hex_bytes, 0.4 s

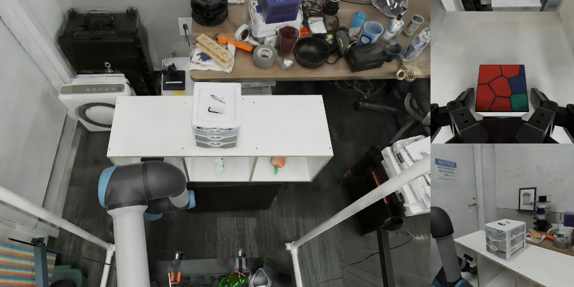R -293 1385 573, 0 77 64, 100 0 0, 77. Camera 1116, -1 89 45, 100 1 0

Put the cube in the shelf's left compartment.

7CD8026F0800800800000
